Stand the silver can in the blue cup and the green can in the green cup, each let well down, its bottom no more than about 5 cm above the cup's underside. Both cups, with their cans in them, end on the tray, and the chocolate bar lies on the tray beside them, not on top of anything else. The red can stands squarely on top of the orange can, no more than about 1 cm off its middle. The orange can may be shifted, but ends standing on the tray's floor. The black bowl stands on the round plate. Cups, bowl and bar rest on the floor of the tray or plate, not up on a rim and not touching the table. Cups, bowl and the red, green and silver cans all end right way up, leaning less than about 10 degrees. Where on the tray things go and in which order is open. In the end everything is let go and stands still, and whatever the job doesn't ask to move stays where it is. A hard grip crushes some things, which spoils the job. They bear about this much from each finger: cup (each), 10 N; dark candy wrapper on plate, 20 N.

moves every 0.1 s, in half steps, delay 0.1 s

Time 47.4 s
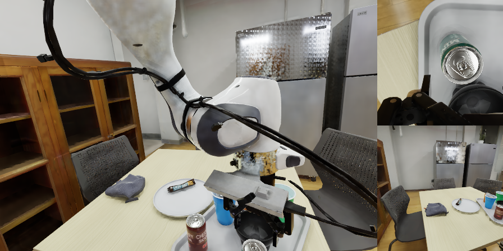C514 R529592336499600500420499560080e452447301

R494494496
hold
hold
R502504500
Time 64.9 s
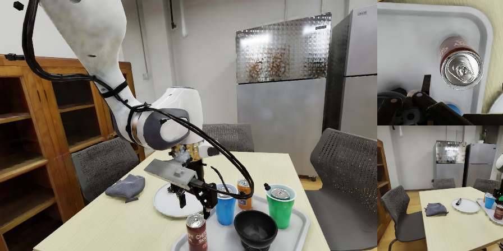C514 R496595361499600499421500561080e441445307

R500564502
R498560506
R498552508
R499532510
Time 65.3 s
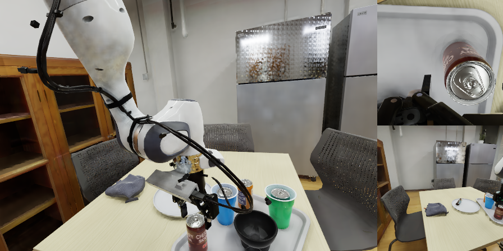C514 R496603360500600498421501561080e444448312

R499516512
R499506512
R497500510
R496500508504498502460
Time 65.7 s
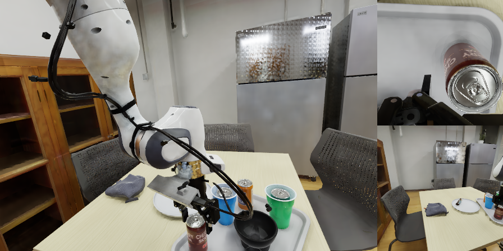C514 R496605360500600497421501561080e445450314

R494500508504498502460
R496500506504500500460
R498500504502500500460
R498500500502500500460
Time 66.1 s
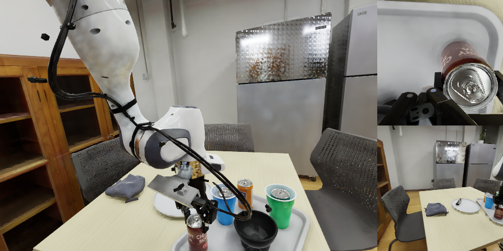C514 R496605361499600499420500560058e445450314

R498500500500500500460
R498500500500500500460
hold
hold
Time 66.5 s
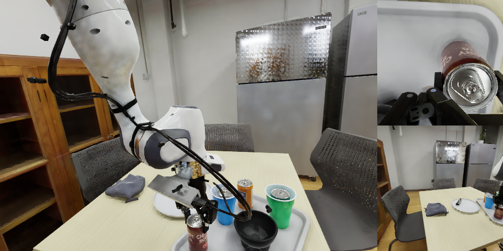C514 R496605361499600499420500560058e445449313

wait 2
R498478500
R498454500
R504406504
R508360506
R523322519
R536302530
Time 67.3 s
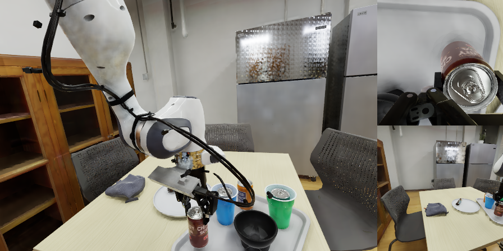C514 R498594364499600499419500559058e442446307

R559310550
R579328563
R604368580
R623402593494502498490
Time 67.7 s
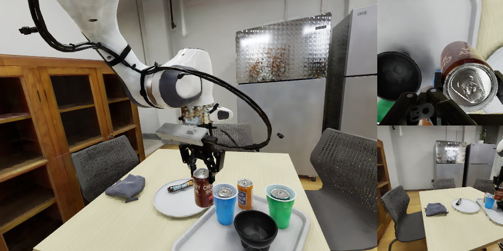C514 R507568374499600503420497560058e439442299

R638444606492502500490
R648480617492502502490
R646514617490500501490
R640538612490500501490
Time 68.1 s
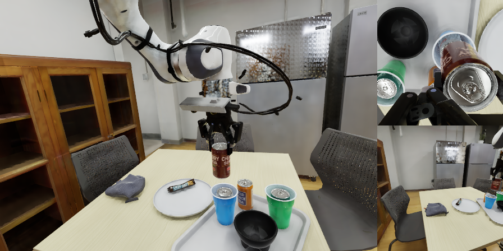C514 R524560389500600503420498560058e445448310

R615554595492500502490
R596560580494500502490
R567554556
R546542537
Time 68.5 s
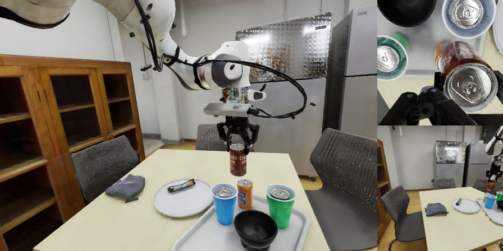C514 R538570401500600501420499561058e454460324

R527520520
R515500511
R510486505
R506480502
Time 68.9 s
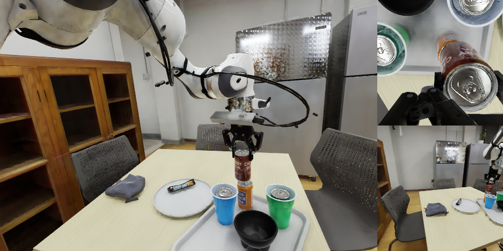C514 R541575403500600501420500560058e457466328

R504482498
R504484498
R504488498
R502492498
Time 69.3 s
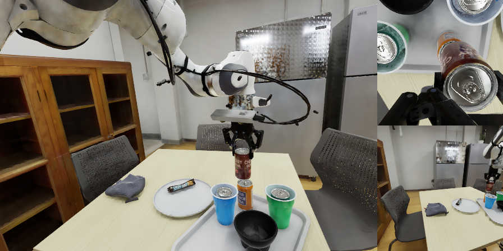C514 R541573404499600500420499560058e458466328

hold
hold
hold
hold
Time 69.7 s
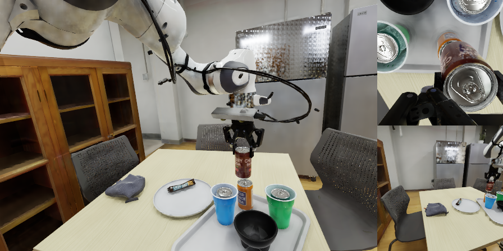C514 R541572403499600500420499560058e458466328

hold
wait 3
R504512502
R508526504
R508532504
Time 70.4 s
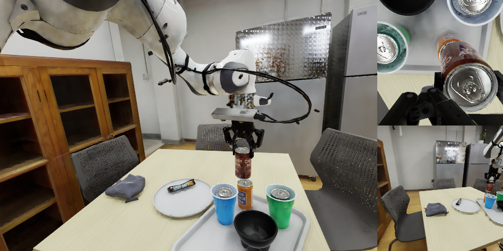C514 R541573403499600499420499560058e458467328

R508534504
R508528506
R508520506
R508512508
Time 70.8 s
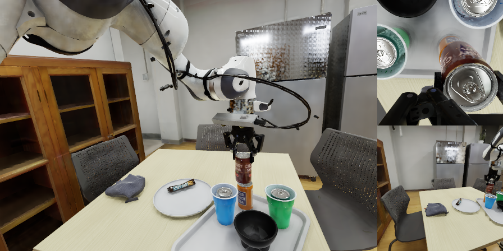C514 R542578403498600498420500560058e459469330

R506506508
R506502508
R506500508
R506502508
R506502506
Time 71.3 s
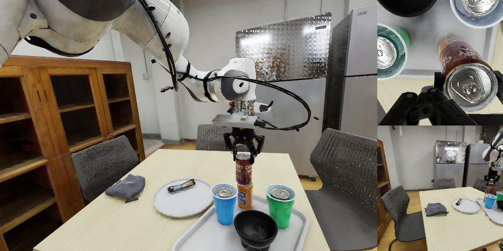C514 R542578403499600498420500560058e459469330

R504502504
R502502502
hold
hold
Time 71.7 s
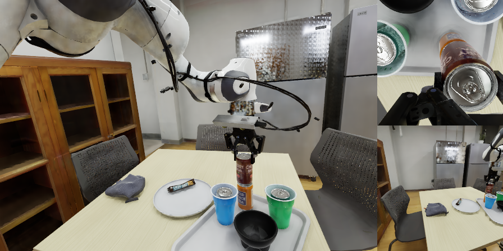C514 R543578404499600499420500560058e459469330

hold
hold
R498500500500500500514
R498500498500500500514
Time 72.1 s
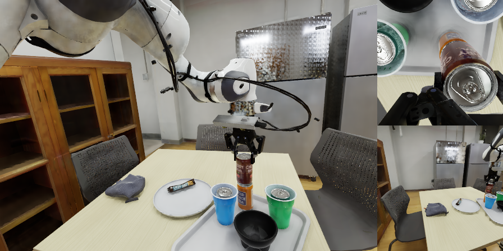C514 R543579404499600500420500560058e459469330

R498500498500500500514
R498500498498500500508
R496500498
R496500498
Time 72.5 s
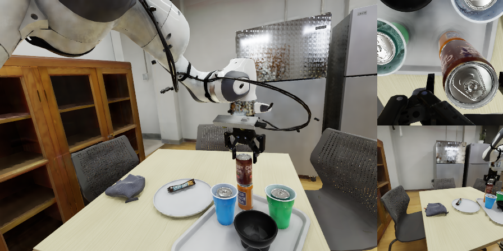C514 R542578404499600500420500560072e459469330

R496500498
R496500498
R498500496
R498500496
R498500496
R498478496
R498458496
R469434514498504498500
R442418533496508496500
R401434556494514494500
R370458571490520491500
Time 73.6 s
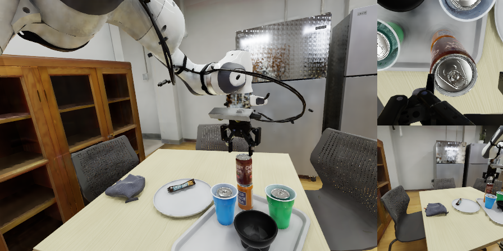C514 R536569410499600500422499562072e455466330

R355494576488524491500
R354520572489526489500
R362540568489528489500
R372552565489530487500
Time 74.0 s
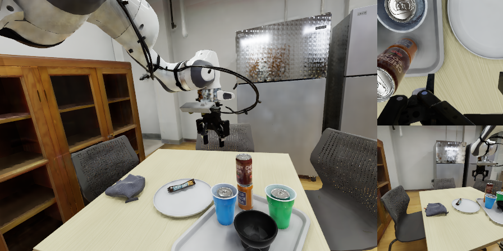C514 R511569424501600496429504570072e445465333

R384568567487532487500
R392580570487532485500
R404598573487532485500
R412608573487530485500
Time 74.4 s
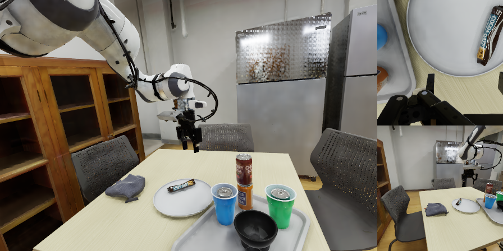C514 R489579434503600491440509580072e437470340

R434618564487528487500
R451622557487528487500
R473614545489526489500
R488604535491524489500
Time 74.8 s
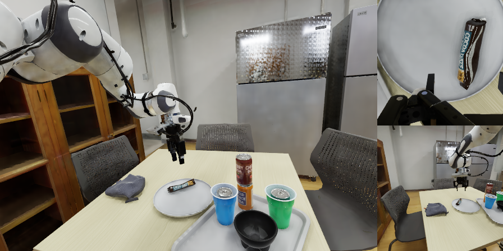C514 R477596441506598484452517586072e433482349

R498584528494520494500
R503566522496516496500
R505540516498510498500
R505520514498508498500
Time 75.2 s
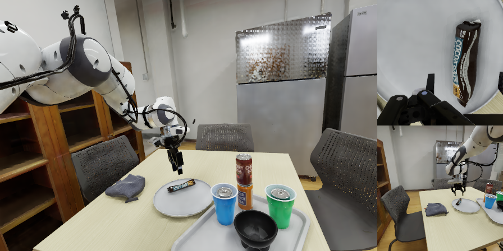C514 R476607443508598480458521588072e433492353

R505508510
R506504508
R506504506
R506506506
